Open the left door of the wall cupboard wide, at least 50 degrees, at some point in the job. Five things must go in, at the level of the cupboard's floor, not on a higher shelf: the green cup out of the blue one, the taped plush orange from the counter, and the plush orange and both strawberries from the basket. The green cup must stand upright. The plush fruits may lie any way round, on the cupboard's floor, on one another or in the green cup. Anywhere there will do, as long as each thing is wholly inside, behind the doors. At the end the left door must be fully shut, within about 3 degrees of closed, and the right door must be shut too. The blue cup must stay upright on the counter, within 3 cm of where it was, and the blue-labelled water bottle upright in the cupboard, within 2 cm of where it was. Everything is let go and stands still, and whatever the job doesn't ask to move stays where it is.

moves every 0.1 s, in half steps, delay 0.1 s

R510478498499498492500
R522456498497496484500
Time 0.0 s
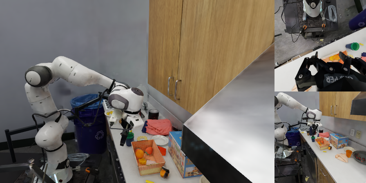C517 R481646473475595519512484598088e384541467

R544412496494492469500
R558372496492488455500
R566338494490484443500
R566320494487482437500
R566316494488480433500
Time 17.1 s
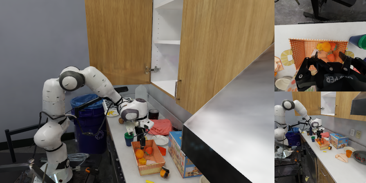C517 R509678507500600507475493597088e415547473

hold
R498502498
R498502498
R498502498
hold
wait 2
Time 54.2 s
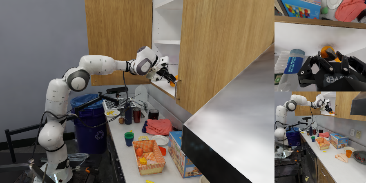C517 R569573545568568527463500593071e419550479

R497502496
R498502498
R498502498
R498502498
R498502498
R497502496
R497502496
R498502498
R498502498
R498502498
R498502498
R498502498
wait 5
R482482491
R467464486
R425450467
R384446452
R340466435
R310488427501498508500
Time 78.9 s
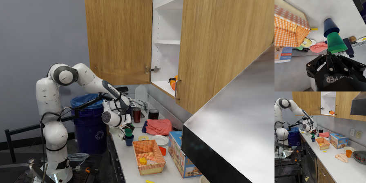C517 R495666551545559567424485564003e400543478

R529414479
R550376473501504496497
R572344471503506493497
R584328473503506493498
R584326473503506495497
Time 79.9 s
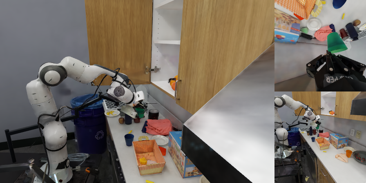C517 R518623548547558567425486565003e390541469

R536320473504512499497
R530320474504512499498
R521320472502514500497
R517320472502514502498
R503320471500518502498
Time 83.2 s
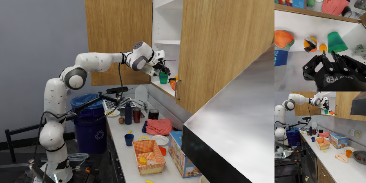C517 R561560560564560548449486585032e415548480

R402436442
R359446418
R327464399499500508500
R303484397497500509500
R289498402495500507500
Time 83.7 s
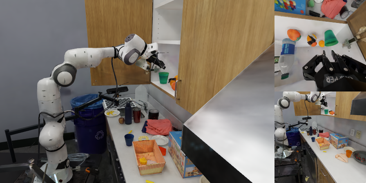C517 R550547554566557548450486585032e403544477

R282506418495502507500
R280510432495502507500
R281510446495504507468
R283508458495504507468
R285508470495506507470
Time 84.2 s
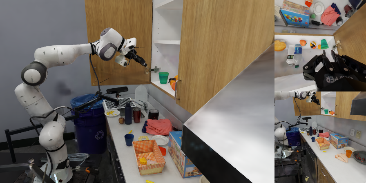C517 R517541542567559545452489587031e370542469

R290508473495508507486
R294508474495510507500
R298510472493512505500
R302510473492514503500
R305512476490516502500
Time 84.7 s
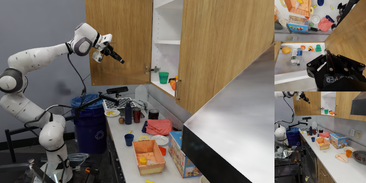C517 R477536542566562542455489588000e341553464

R308516484490518502500
R311520489490520500500
R317524501492524499500
R323526508491526497500
R327528523491532496500
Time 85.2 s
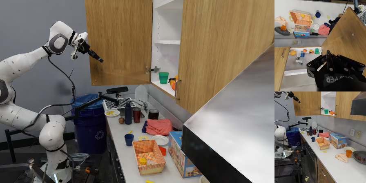C517 R441535544569564533463492593000e323568463

R333530534489536494500
R345532550489542494500
R357534562490546492500
R391528585490554490500
R419524602490560488500
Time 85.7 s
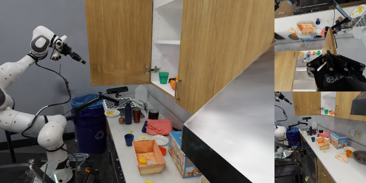C517 R409539556577562516483496598000e314580473

R483512611492564487500
R535502614492566487500
R585492590493560495500
R612486567494552501500
R616482526497540509500
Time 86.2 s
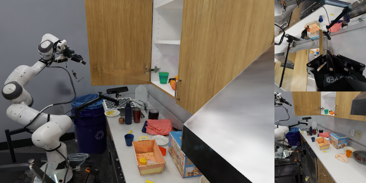C517 R408543578583554483521498598000e321583502

R609482495501528514500
R575490456503516516500
R549498432503508516500
R522510409500500512500
R509518395497496509500
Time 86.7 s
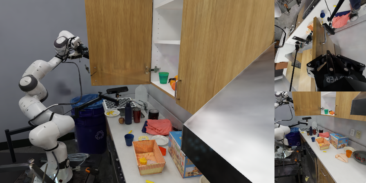C517 R427537576577556470538497593000e335576515

R511524370495488507500
R521526344493484505500
R535528323492482503500
R545530311492480501500
R555534311494480499500
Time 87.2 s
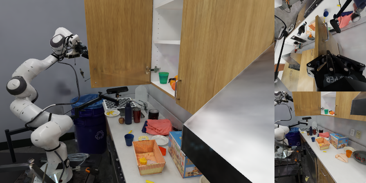C517 R430536559577559475532497595000e327575503

R562536314494480499500
R570536323494480499500
R577536330494480499500
R585534338494480499500
R590534347494480499500
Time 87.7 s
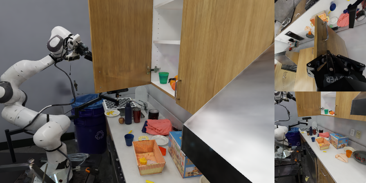C517 R445536526580558485520497598000e318577486

R598534358494480499500
R604532367494478499500
R615530382494478501500e522458441
R623528394496476503500
R636528408497474505500
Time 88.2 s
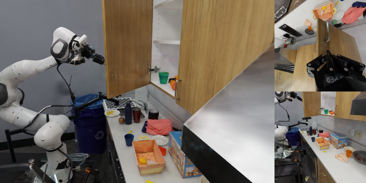C517 R463536502583555491511499599000e318575479

R644526419497472505500
R650524430497474505500
R653522438497474505500
R655518450496476503500
R657510459498476502500
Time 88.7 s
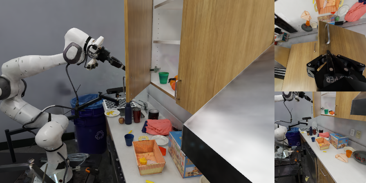C517 R492539484584555502498499600000e332559470

R648504473498476502500
R639502481498478502500
R623500492500480502500
R611498498500480502500
R602496504502480502500
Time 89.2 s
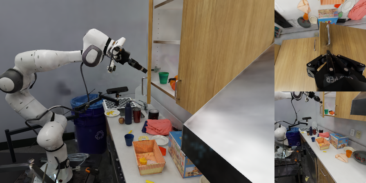C517 R518540478583555509488501599000e353547464

R599496507502480502500
R599494510504482499500
R600494512504482499500
R596496515504484499500
R592496516504484499500
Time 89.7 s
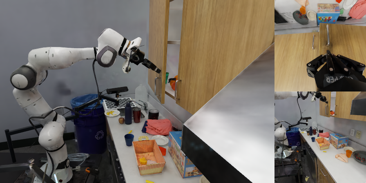C517 R534541478582555515481501598000e368542462

R582494516504484499500
R574494515502486498500
R566494515502486498500
R557494514502488500500
R539494511504490499500
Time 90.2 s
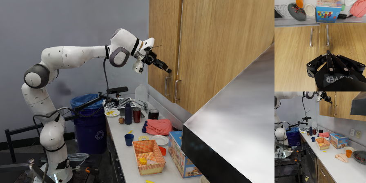C517 R549541480581555520476501597000e383541463

R522494508504492499500
R509494504504492499500
R509496506504492499500
R509496506504492499500
R509496506504494499500
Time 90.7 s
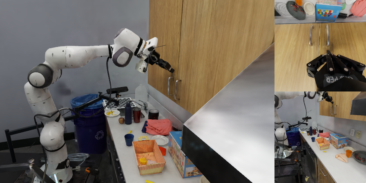C517 R552540481581555521474501597000e387541464

R509496506504494499500
R507496507504494499500
R484500499504494499500
R460504491504494499500
R419512478504494499540
R376520468504494499540
R363526464502494500540
R364528466502494500540
